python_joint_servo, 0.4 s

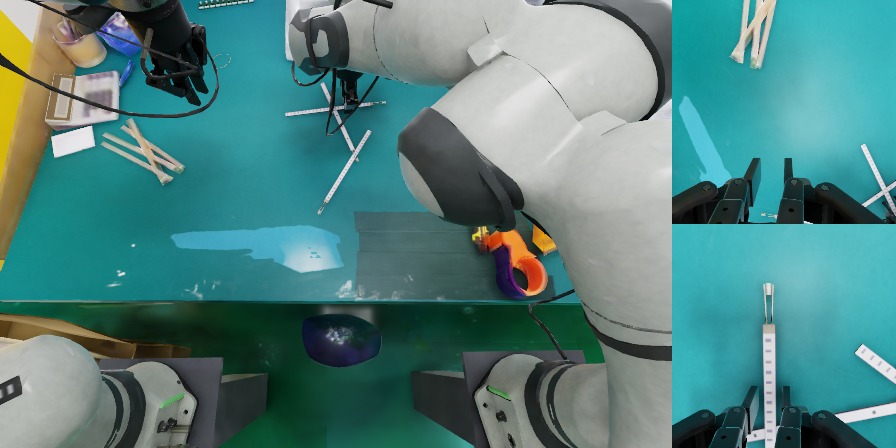R joints 42 56 -23 -79 25 130 94, 668 -44 14, 0 -1 -100, -99 -11 0, 24. L joints 32 -1 -43 -128 -2 126 -80, 506 233 237, 0 0 -100, 93 -37 0, 24. Camera 67 -1 704, 37 -1 -93, -2 -100 0
right.servo_j([0.729, 0.976, -0.406, -1.374, 0.433, 2.271, 1.645])
right.gripper.move(0.024)
left.servo_j([0.556, -0.023, -0.749, -2.237, -0.030, 2.202, -1.391])
left.gripper.move(0.024)

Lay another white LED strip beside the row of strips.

right.servo_j([0.724, 0.981, -0.402, -1.368, 0.437, 2.271, 1.640])
right.gripper.move(0.021)
